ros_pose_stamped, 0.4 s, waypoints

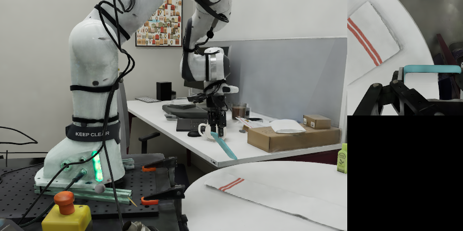R 412 412 144, 3 -14 -99, -16 98 -14, 72. Camera 118 -830 486, 9 98 -20, 100 -10 0
pose: {position: {x: 0.4123, y: 0.4124, z: 0.1436}, orientation: {x: -0.080, y: 0.994, z: -0.072, w: 0.010}}
gripper: {position: 0.0718}

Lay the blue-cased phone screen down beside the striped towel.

pose: {position: {x: 0.4018, y: 0.2496, z: 0.1687}, orientation: {x: -0.147, y: 0.966, z: -0.105, w: -0.184}}
gripper: {position: 0.0310}
